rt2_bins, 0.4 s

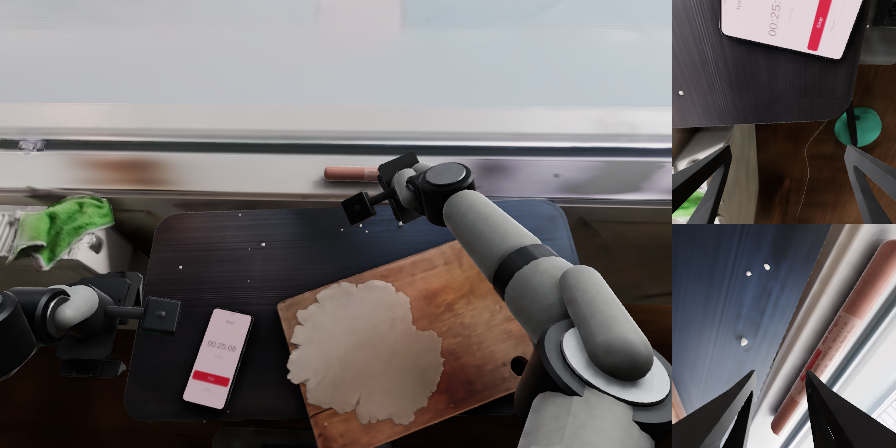R 566 -216 67, 32 8 -94, 85 43 32, 39. L 293 184 134, -3 1 -100, -100 -2 3, 89. Camera 170 -152 750, 45 6 -89, 5 -100 -5

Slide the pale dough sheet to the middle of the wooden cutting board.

0 77 120 132 113 144 216 145 128 128 128 128 128 128 3
